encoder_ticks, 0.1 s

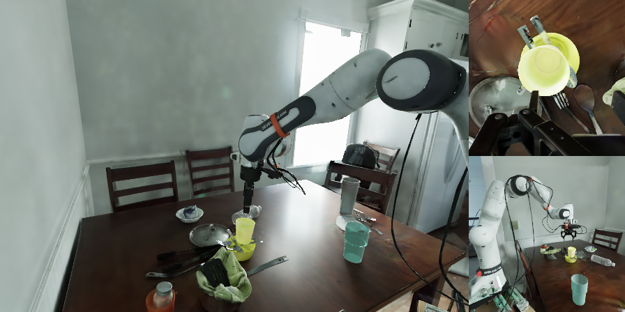R joints -21 24 9 -103 -1 131 -43, 647 -137 221, 5 2 -100, -55 84 -1, 78. Camera 190 546 622, 59 -77 -24, -79 -61 3
1810,2327,2154,874,2032,3535,1554,78

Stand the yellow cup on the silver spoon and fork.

1806,2324,2157,865,2041,3539,1548,89
